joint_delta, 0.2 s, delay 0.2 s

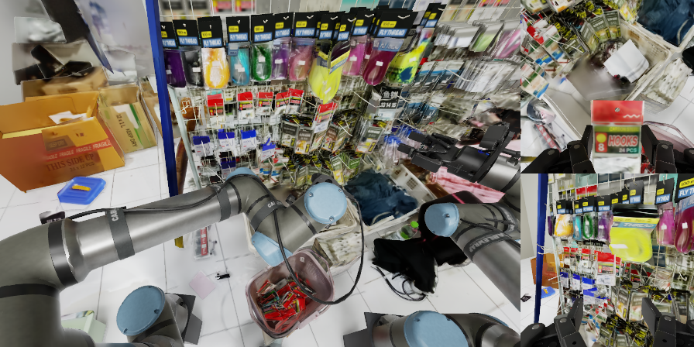R joints -85 -66 -129 3 133 -8, 410 -302 897, 67 73 -13, 74 -67 0, 72. L joints -142 -85 -110 -55 109 -18, 290 -55 675, 47 -8 -88, -46 -87 -17, 59. Camera -83 75 1274, 66 3 -75, 8 -100 2

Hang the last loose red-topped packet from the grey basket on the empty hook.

R500500500500500500501 L502454606503578413491
